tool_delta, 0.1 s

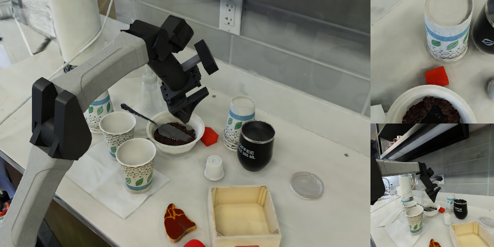R -9 577 745, 48 85 22, 23 12 -97, 62. Camera 696, 0 64 77, 100 0 0

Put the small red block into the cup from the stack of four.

R515501513498506503499
